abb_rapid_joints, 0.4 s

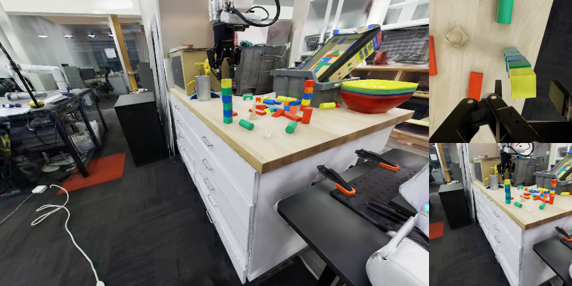R joints 6 12 17 -106 -3 117 13, 562 230 188, -3 -1 -100, -17 99 -1, 58. Camera -9 534 249, 81 -34 -47, -41 -91 -6
MoveAbsJ [6.3,12.4,17.1,-105.8,-3.1,117.3,13.4], vmax, fine, tool0;
g_MoveTo 57.5;

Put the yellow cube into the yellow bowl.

MoveAbsJ [5.8,12.4,17.5,-109.3,-3.4,122.0,8.6], vmax, fine, tool0;
g_MoveTo 57.2;
